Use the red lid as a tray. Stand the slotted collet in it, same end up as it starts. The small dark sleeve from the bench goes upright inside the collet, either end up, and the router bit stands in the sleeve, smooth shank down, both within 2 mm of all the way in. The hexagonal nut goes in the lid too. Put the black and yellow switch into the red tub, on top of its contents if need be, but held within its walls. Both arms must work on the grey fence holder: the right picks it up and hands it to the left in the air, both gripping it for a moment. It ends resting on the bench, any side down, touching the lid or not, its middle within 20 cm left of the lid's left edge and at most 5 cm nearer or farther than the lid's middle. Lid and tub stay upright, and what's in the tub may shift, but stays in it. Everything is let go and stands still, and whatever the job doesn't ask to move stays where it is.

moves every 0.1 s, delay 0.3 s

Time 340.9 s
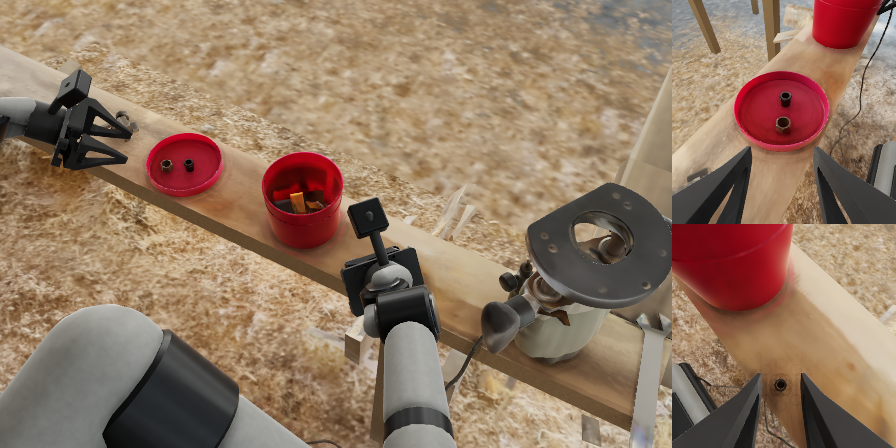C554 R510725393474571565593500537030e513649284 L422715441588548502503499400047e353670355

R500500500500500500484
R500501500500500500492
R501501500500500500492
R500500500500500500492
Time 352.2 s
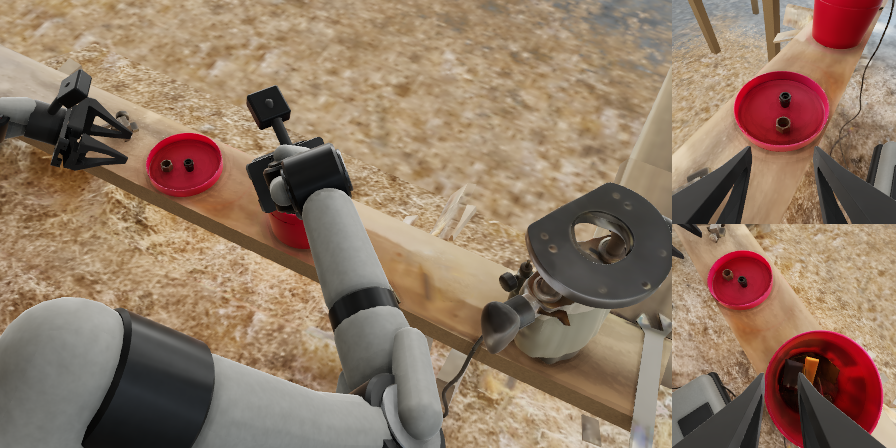C554 R481697412468574559588501547025e510644301 L422715441588548502503499400047e353670355

R531512477498506499500
R529512477499505499500
R529513477499505499500
R530513477498505500500
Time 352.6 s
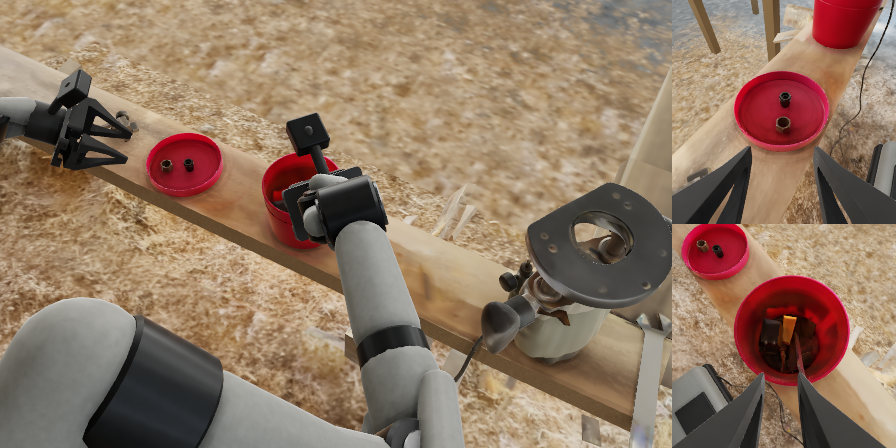C554 R493700403473576559592501540025e514643292 L422715441588548502503499400047e353670355

R529514478498506500500
R528516478498506500500
R527518477498505500500
R525520479498505500500
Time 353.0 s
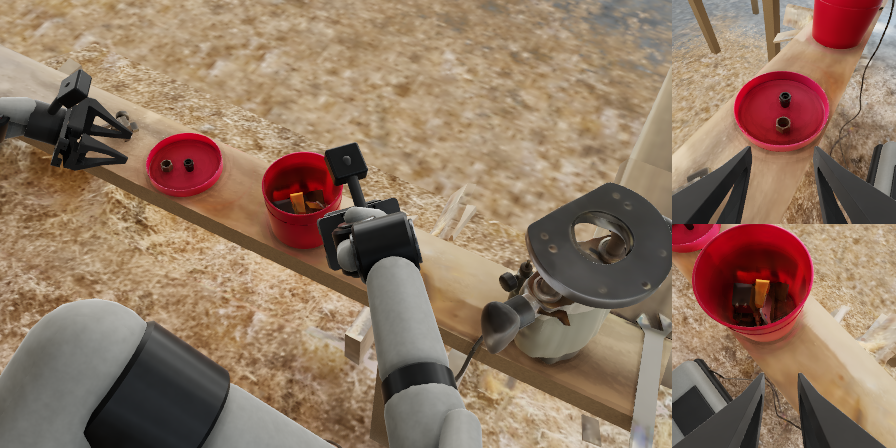C554 R505704395478577560594500534025e516641284 L422715441588548502503499400047e353670355

R524521482498505500500
R517519485498504500500
R513515488498503500500
R509509493
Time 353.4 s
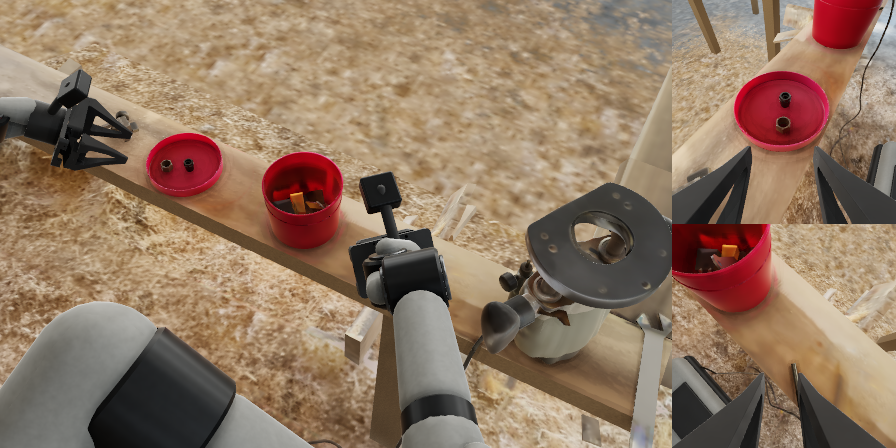C554 R515710388483578560596500528025e517640279 L422715441588548502503499400047e353670355

R507509495
R505511497500501500500
R504512497
R502510497
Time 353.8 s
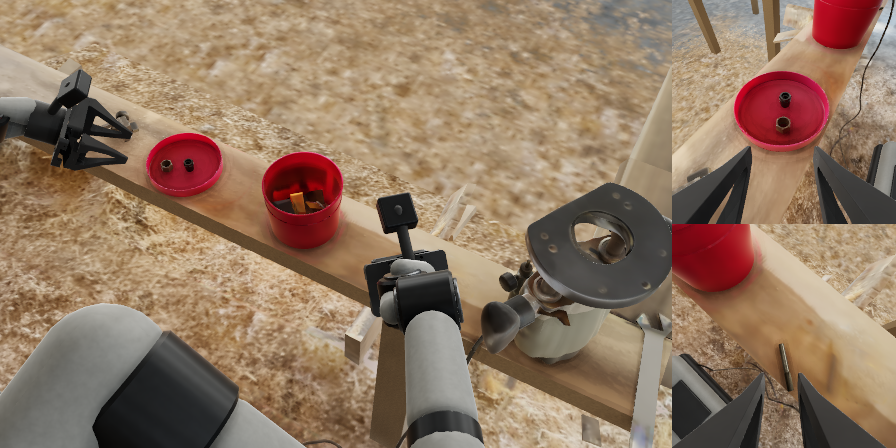C554 R519715385485579560597500524025e516641278 L422715441588548502503499400047e353670355

R499507500
R499506500500501500500
R499507500
R500507500
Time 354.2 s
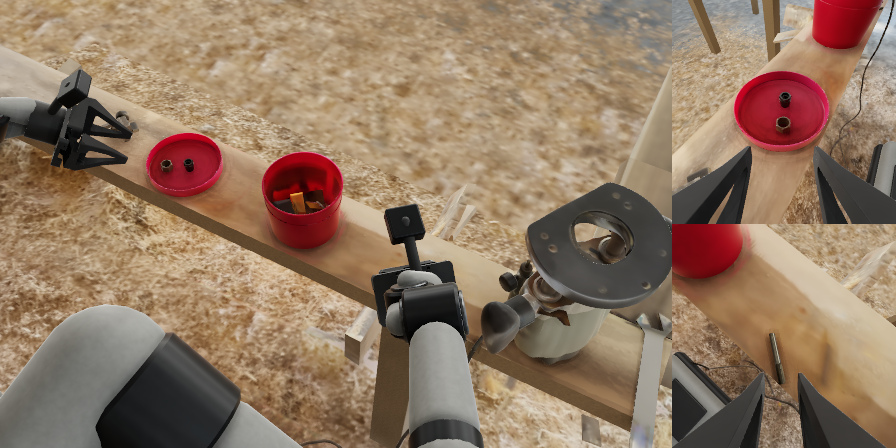C554 R522719383486579560597500523025e516642277 L422715441588548502503499400047e353670355

R501506500
R500504500
R500502500
hold
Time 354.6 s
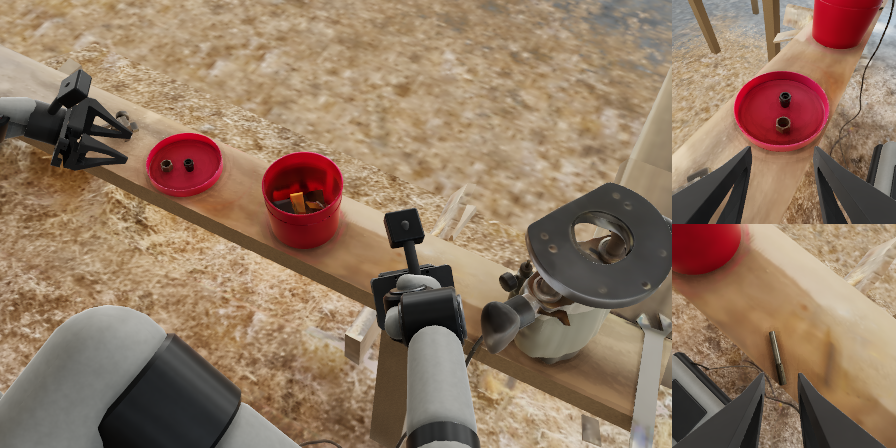C554 R522721383486579559597500523025e516643278 L422715441588548502503499400047e353670355

hold
R499507501
R498511502499501500500
R496513502
R496508501
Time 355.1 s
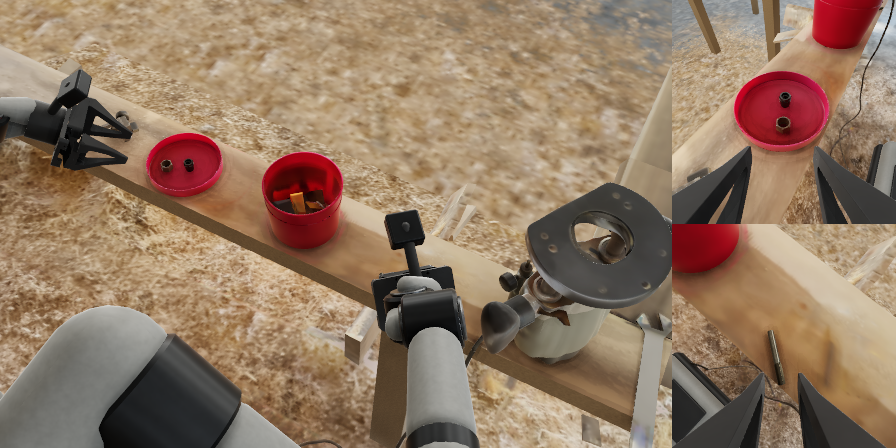C554 R522721383487579560597500522025e515644278 L422715441588548502503499400047e353670355

R497507500
R498507500
R498507501500501500500
R497507502
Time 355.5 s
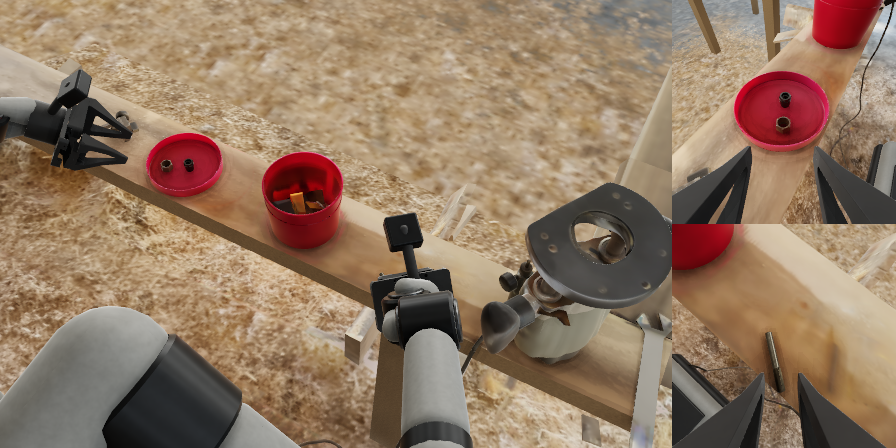C554 R522724384487579559598500522025e514646279 L422715441588548502503499400047e353670355

R497506501
R498505501
R499505501
R498504501500500500474
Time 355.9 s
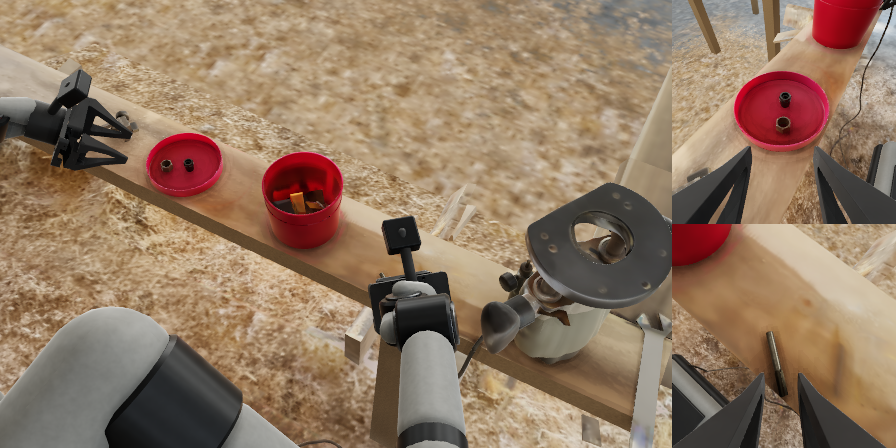C554 R521727384487579559598500521025e514648280 L422715441588548502503499400047e353670355

R498502500500500500474
R498502500500500500488
R499502500500500500495
R499501500500500500495
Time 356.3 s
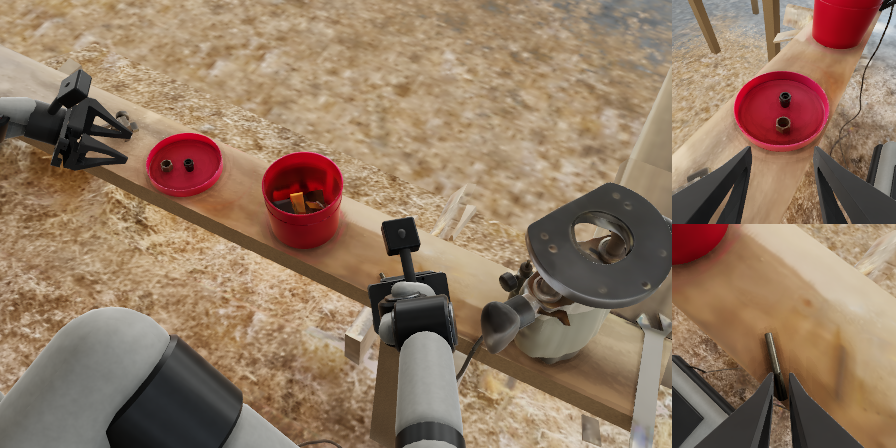C554 R521728385487579560598500521009e513648280 L422715441588548502503499400047e353670355

R499501499500500500495
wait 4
R498488499499499499495
R496475499499498498495
R493467502500493493495
R497465505500489487495
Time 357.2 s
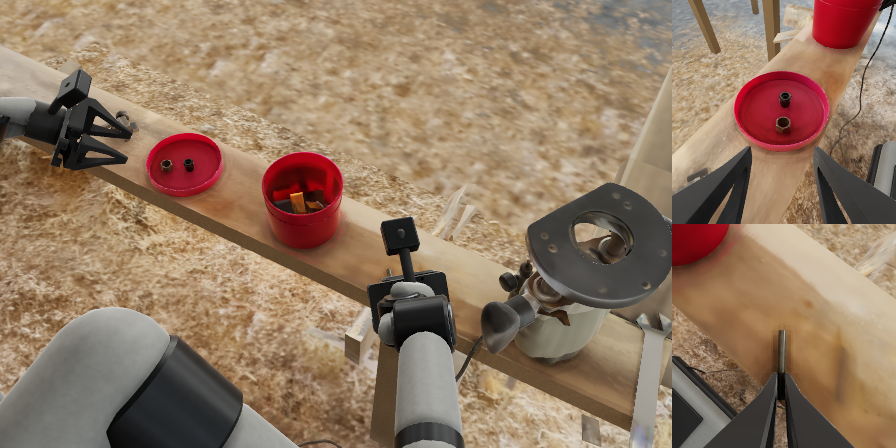C554 R521728385487579560598500521006e514648280 L422715441588548502503499400047e353670355

R495469506499487484495
R492472507499486485495
R490473509500486486495
R489473509500486485495
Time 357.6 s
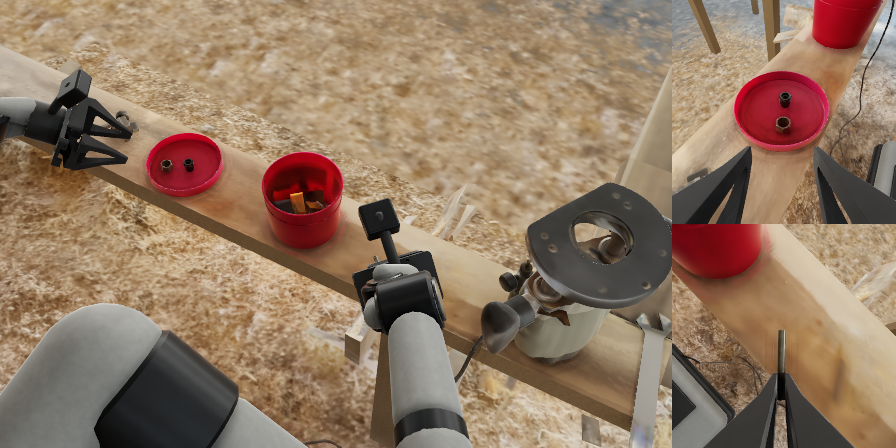C554 R517718385489581557594490532006e516642279 L422715441588548502503499400047e353670355

R486475509499486485495
R485476510499486486495
R485477513499486486495
R481478515500485486495
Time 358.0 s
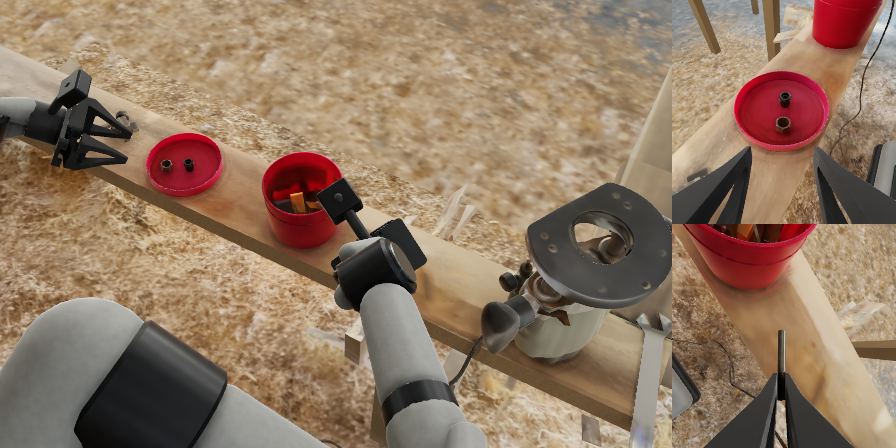C554 R511709388496583555582471550006e517636282 L422715441588548502503499400047e353670355

R478479516500485486495
R478480516500486486495
R478481517500486486495
R477482518500485486495
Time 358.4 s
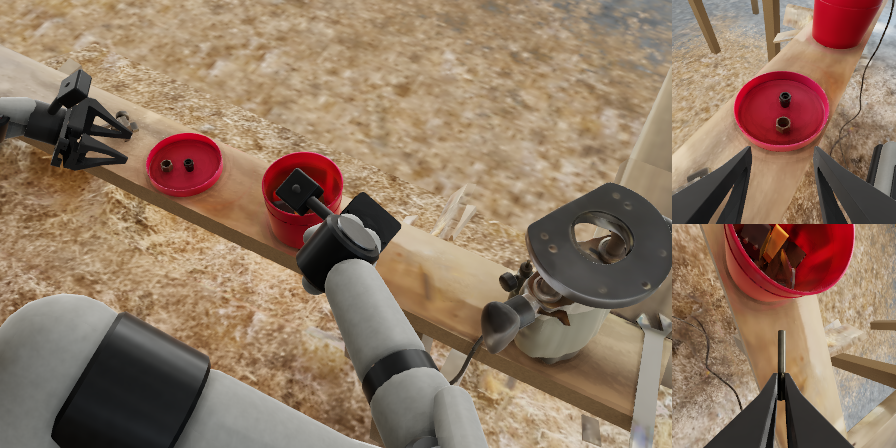C554 R505703391503585553563457565006e517631286 L422715441588548502503499400047e353670355

R478485518499486485495
R479486518499486485495
R480487518500486486495
R480487519500486486495
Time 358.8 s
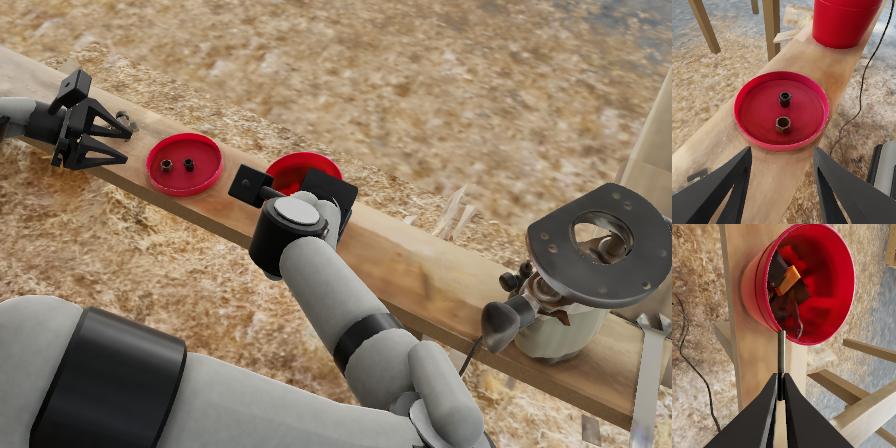C554 R495699396508584554538448576005e516627293 L422715441588548502503499400047e353670355

R479490518499486485495
R477491519500486485495
R477491519500486486495
R477492519499486486495
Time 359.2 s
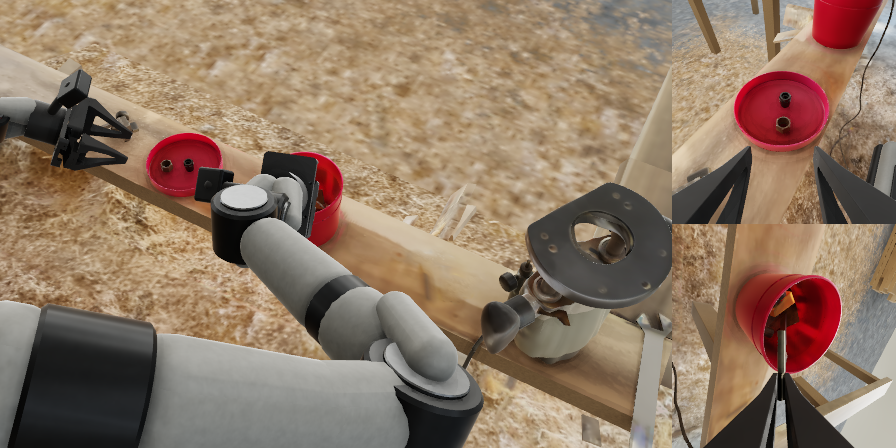C554 R487696401515582554511444582005e513623302 L422715441588548502503499400047e353670355

R477493519499485485495
R476494519500485485495
R476495519500486485495
R477496519499486485495
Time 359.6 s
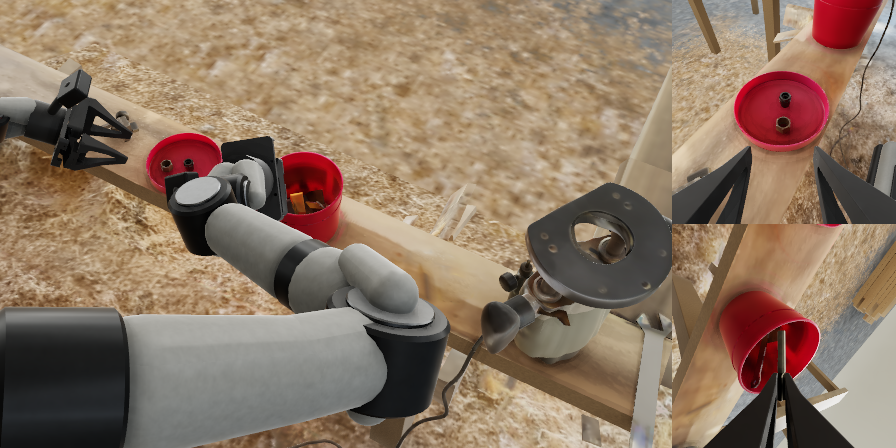C554 R478695407520580557484445582006e508619312 L422715441588548502503499400047e353670355

R476497519499486486495
R477498519499486485495
R478500518499486485495
R477500518500486485495
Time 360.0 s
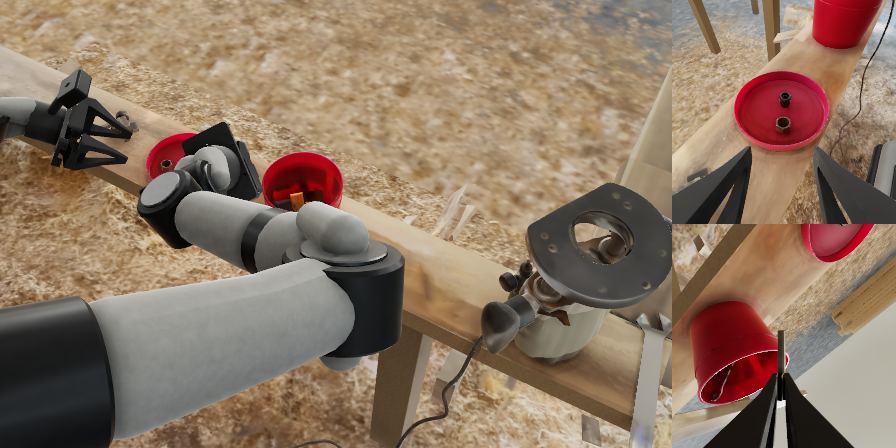C554 R469696414524576561457452577006e501616321 L422715441588548502503499400047e353670355

R478501519500486485495
R477502518499486485495
R478503518499486485495
R478503518499486485495e479503514
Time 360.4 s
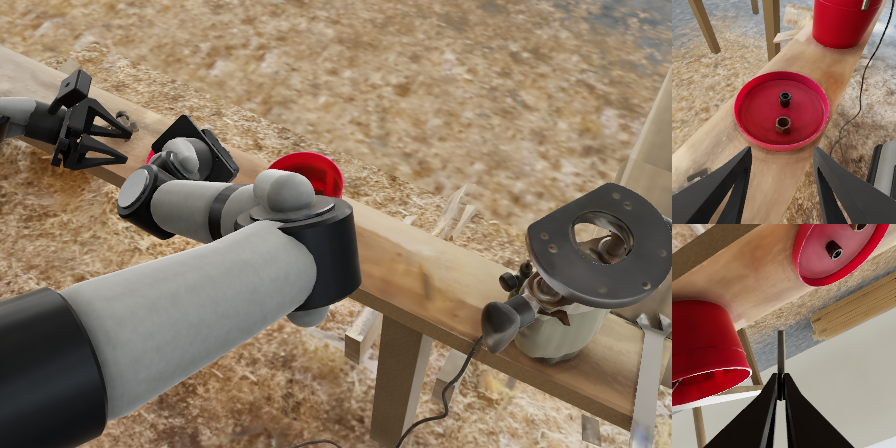C554 R461698420527571565434464566006e493615329 L422715441588548502503499400047e353670355

R479505518499486485495
R480508517499487486495
R480510516499487486495
R480509515500488488495
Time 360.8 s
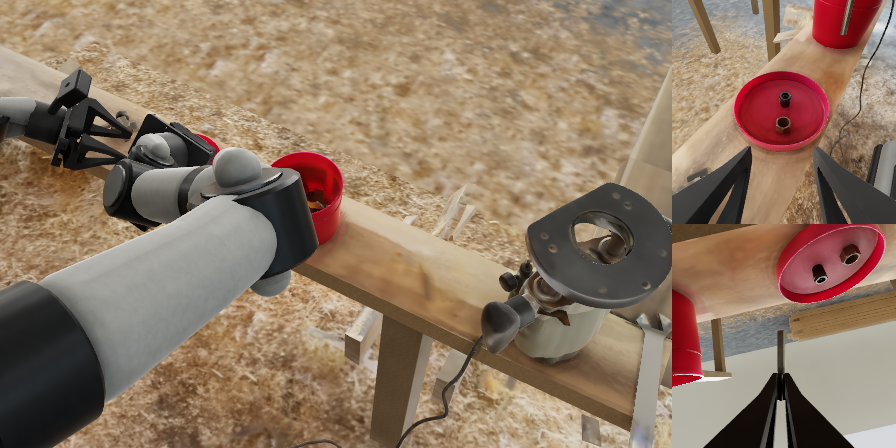C554 R453700427527566570416481551006e484616335 L422715441588548502503499400047e353670355

R484506512500492492495
R488507509500496496495
R492507508
R493508506
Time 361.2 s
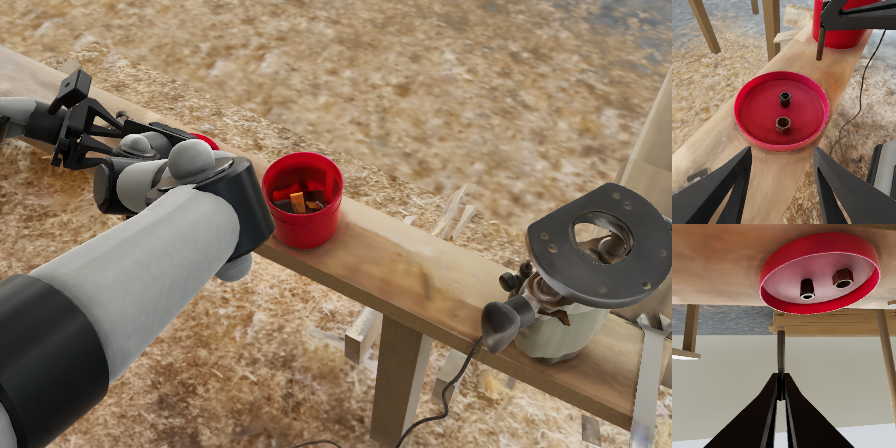C554 R447704433528563573407498536006e476618339 L422715441588548502503499400047e353670355

R494506506500498499495
R495504505
R496502504
R496502504
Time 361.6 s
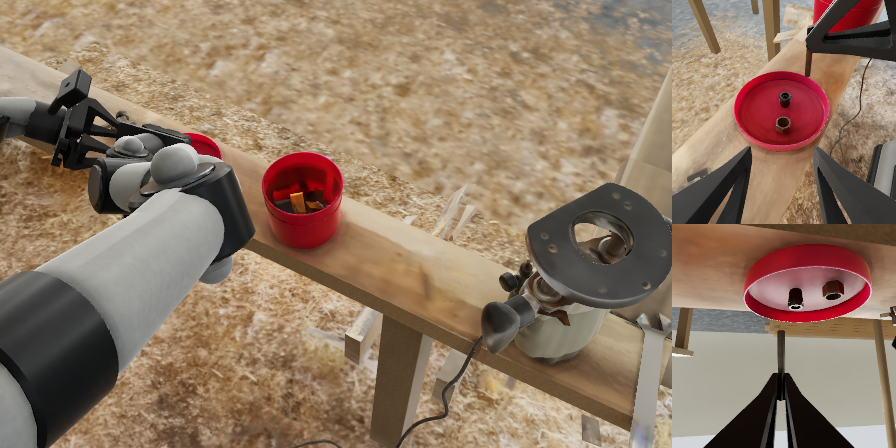C554 R444708435527562573406501534006e471622341 L422715441588548502503499400047e353670355

R496502505
R496502504
R496501504
R497500503
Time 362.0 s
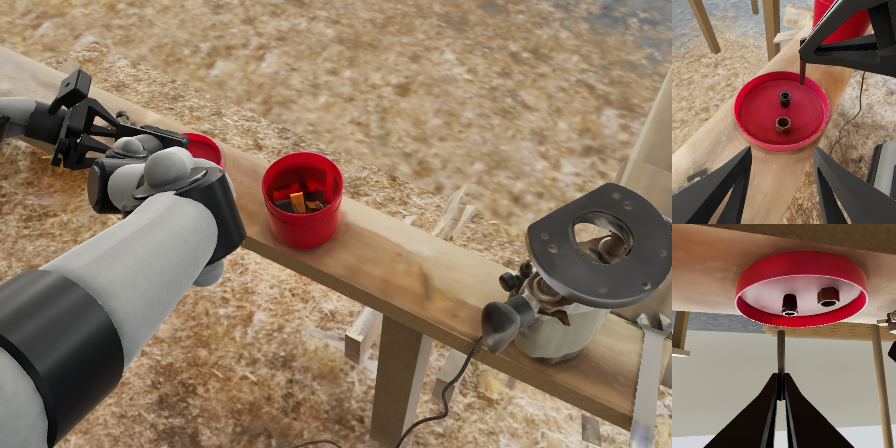C554 R443710437527562574406502533006e470624341 L422715441588548502503499400047e353670355

R498498502
R499497502
R499497502
R499497502
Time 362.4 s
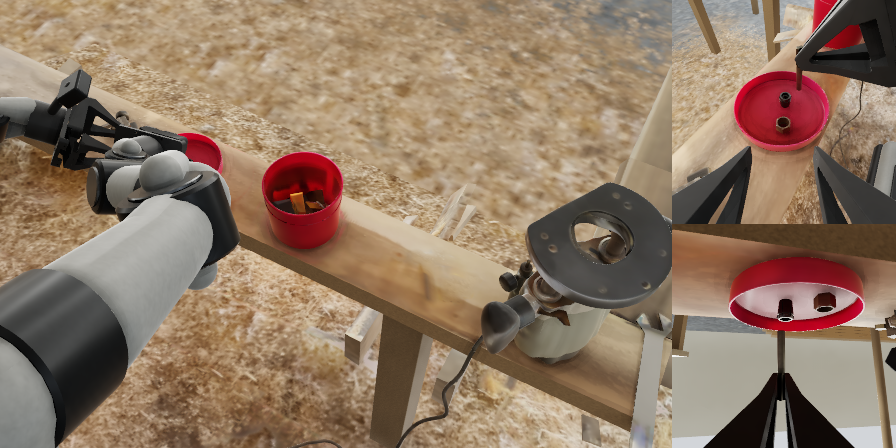C554 R442711437527562574406502533006e468625342 L422715441588548502503499400047e353670355

R499498501
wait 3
R501501503
R501503505
R501504504
R498505502
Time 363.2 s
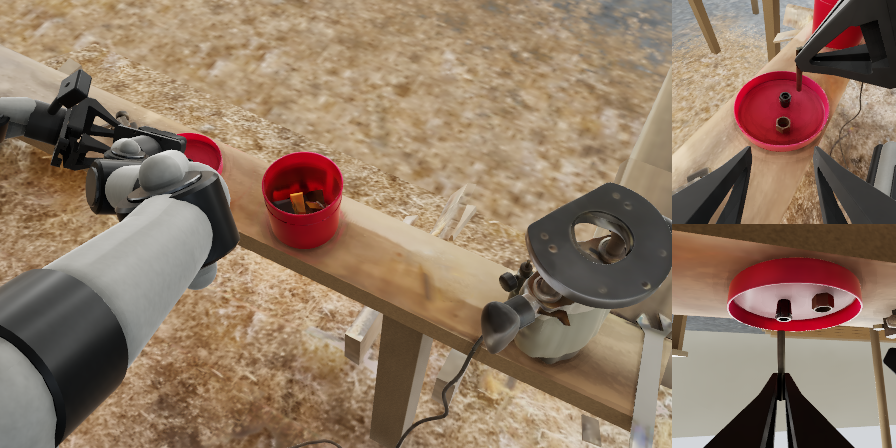C554 R442711438527562574406502533006e468625342 L422715441588548502503499400047e353670355

R498504503
R499504504
R499504503
R499503501
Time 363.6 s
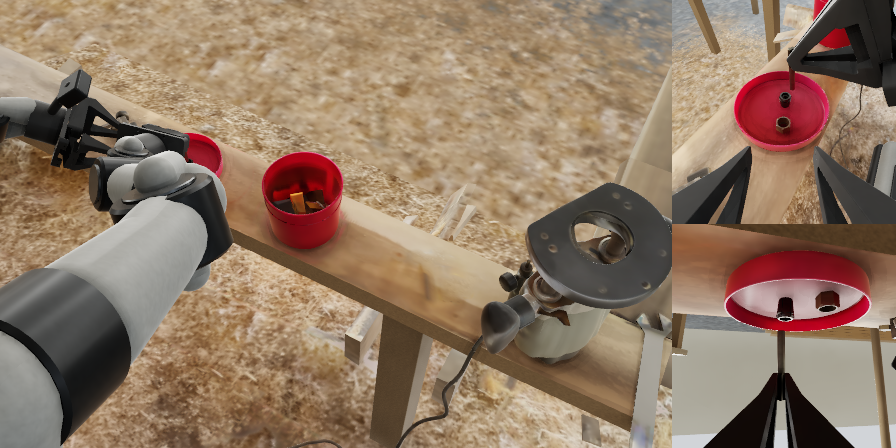C554 R443712440527561574406503533006e466626342 L422715441588548502503499400047e353670355

R498502500
hold
hold
hold
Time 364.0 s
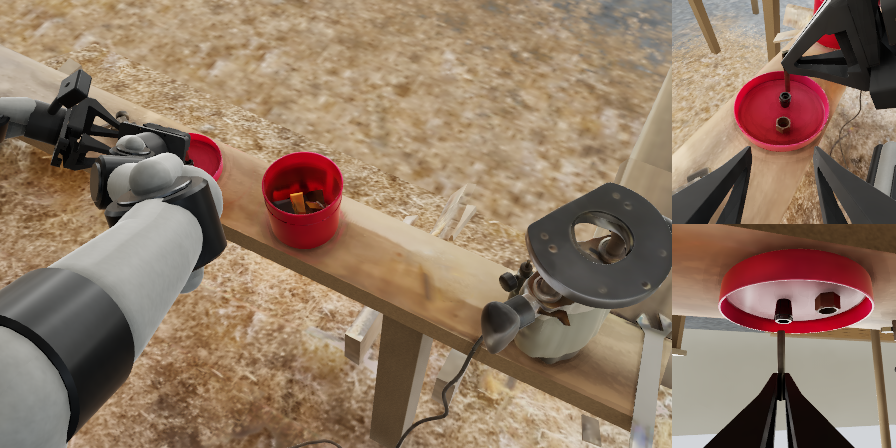C554 R443713441527561574406502533006e465628342 L422715441588548502503499400047e353670355

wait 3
R500502501
R501504502
R500506501
R499506501
R498505500
R499504500
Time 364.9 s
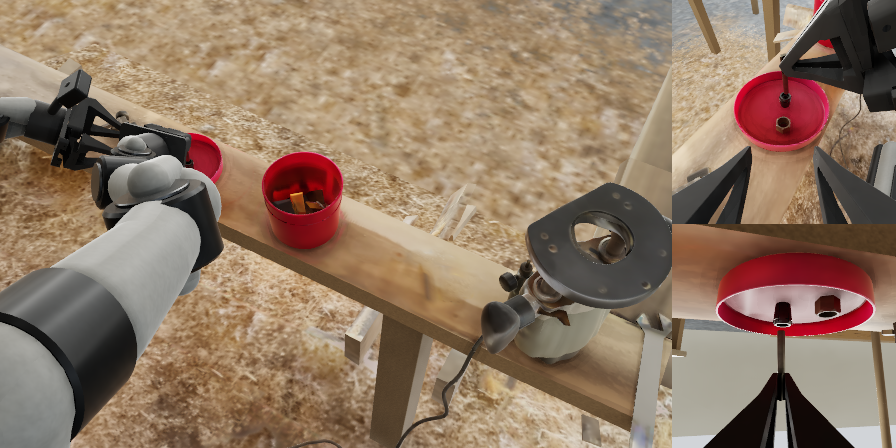C554 R443714441527562574406502533006e464629342 L422715441588548502503499400047e353670355

R500504500
R500504500
R499503499
R499502499
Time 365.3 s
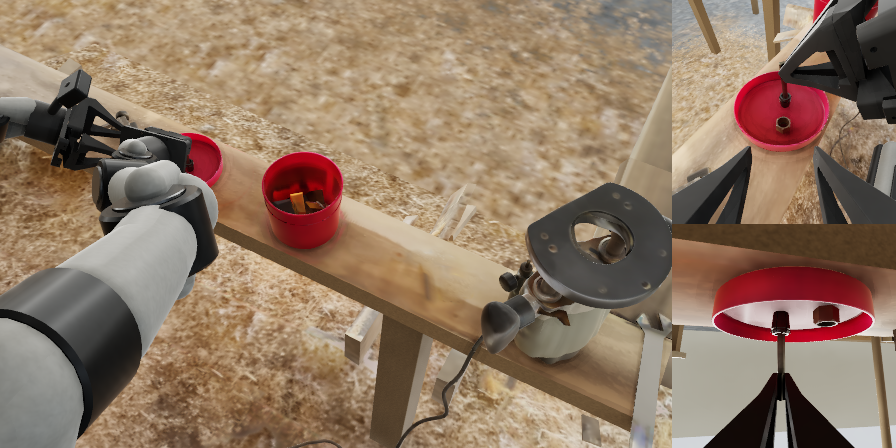C554 R443716441527562574406502533006e463630342 L422715441588548502503499400047e353670355

hold
hold
hold
hold
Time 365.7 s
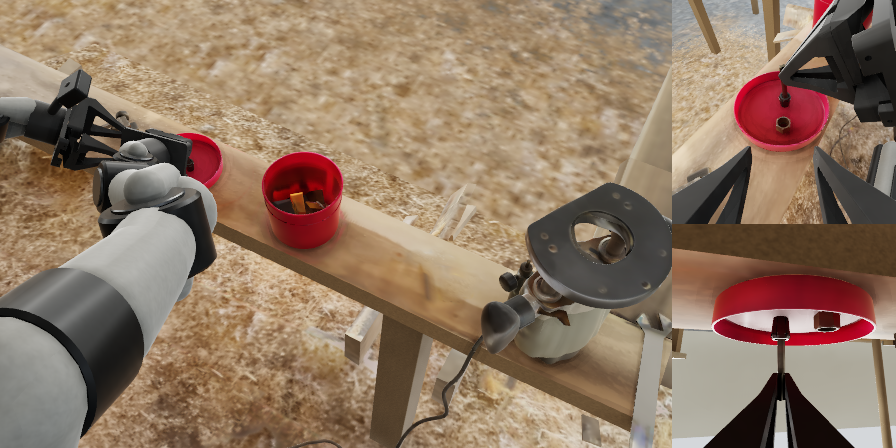C554 R443717441527562574406502533006e463631342 L422715441588548502503499400047e353670355

R500501500
R500503500
R500505500
R500506500
R499504500500500500525
R499502500500499500525
R499500500500499500519
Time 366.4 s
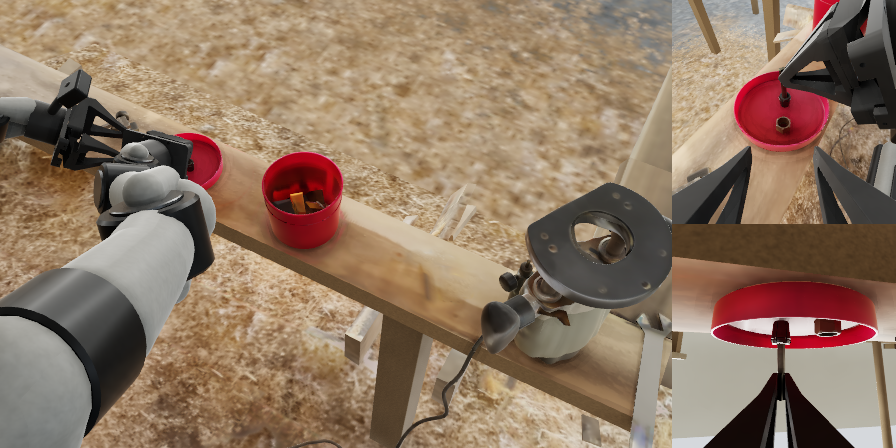C554 R443718442527562574406502533006e462632342 L422715441588548502503499400047e353670355

hold
hold
hold
hold
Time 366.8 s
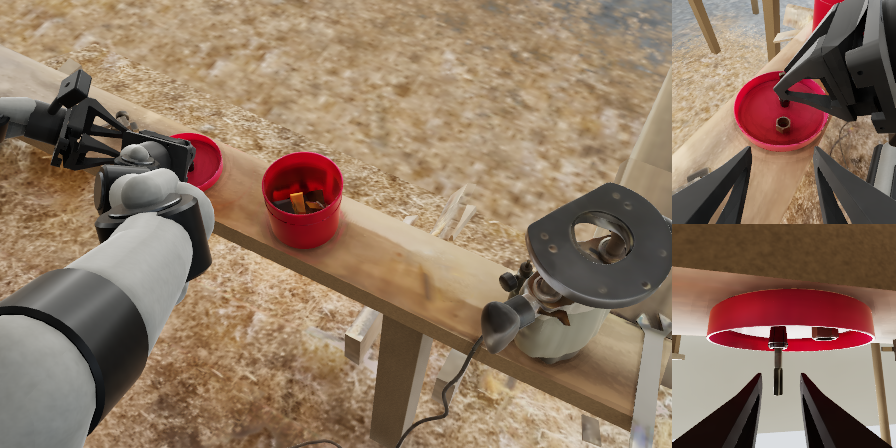C554 R443718442526562574405501532029e462633342 L422715441588548502503499400047e353670355

R500499498
R500498496
R498494495
R503494492
R504491490
R503489488
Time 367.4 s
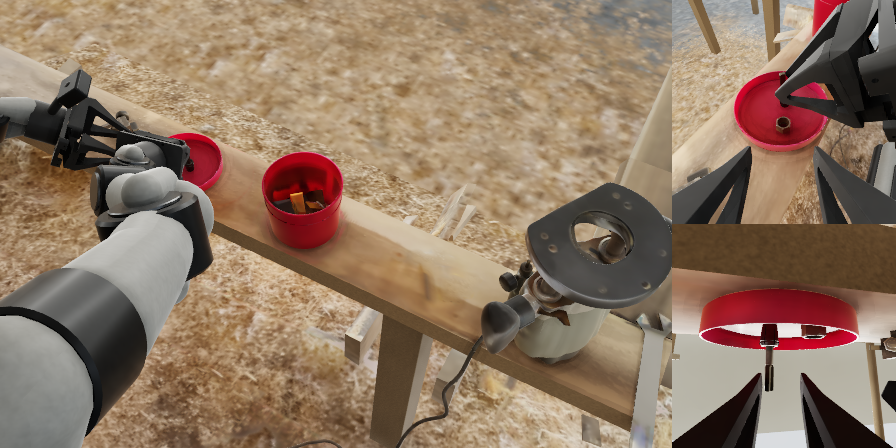C554 R440718441524562575405501530029e462632342 L422715441588548502503499400047e353670355

R501484484
R500481481
R500479478
R500478477
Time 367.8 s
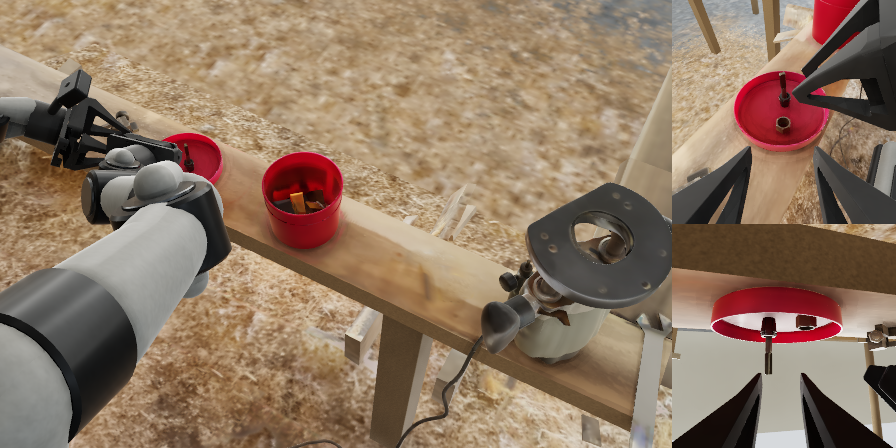C554 R438714436524562575405501530029e467628341 L422715441588548502503499400047e353670355

R504486487
R507495497
R508499500
R507500500
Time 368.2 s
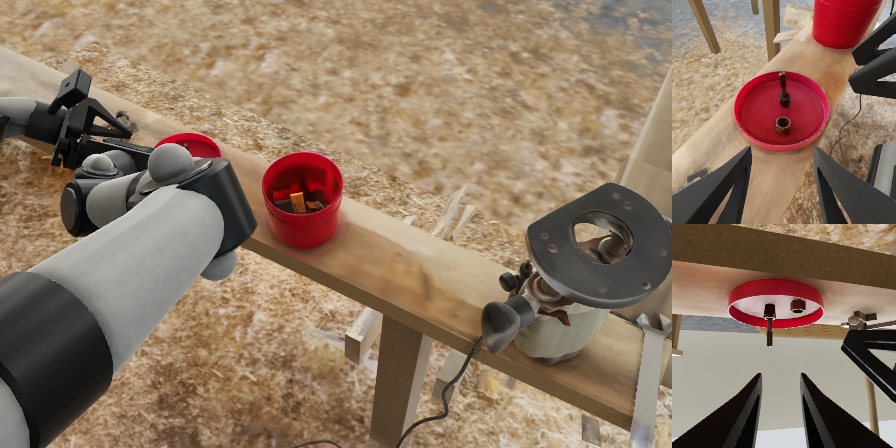C554 R434706427523562575404501529029e472620340 L422715441588548502503499400047e353670355

R507500500
R506500500
R504500500
R502499500
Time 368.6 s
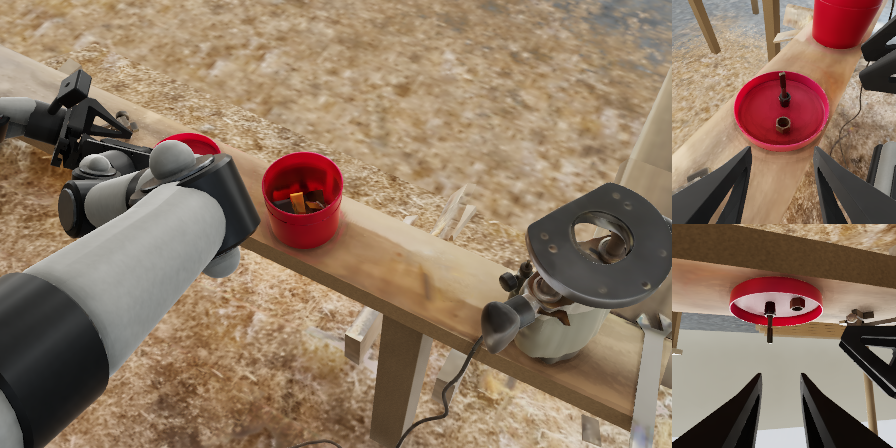C554 R435706427524562575404501530029e473619340 L422715441588548502503499400047e353670355

R501500500
hold
hold
hold
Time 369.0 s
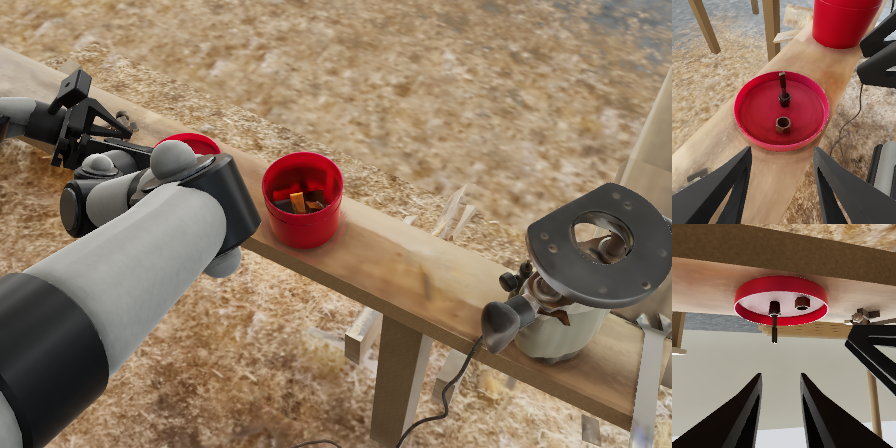C554 R436706427525562575405501531029e473619340 L422715441588548502503499400047e353670355

hold
hold
hold
hold
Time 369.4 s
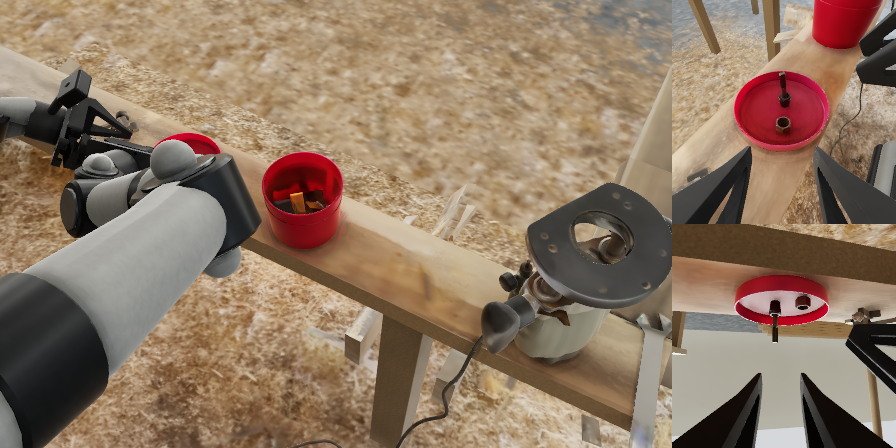C554 R436706427525562575405501531029e473619340 L422715441588548502503499400047e353670355

hold
hold
hold
hold
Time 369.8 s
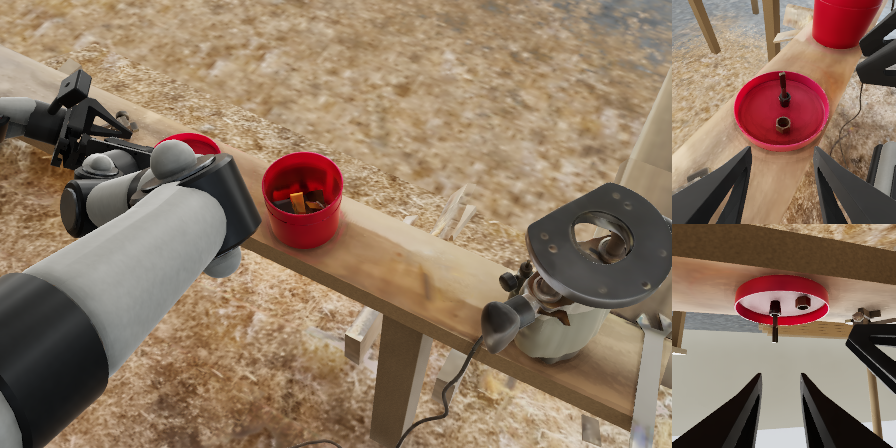C554 R436706427525562575405501531029e473619340 L422715441588548502503499400047e353670355

hold
hold
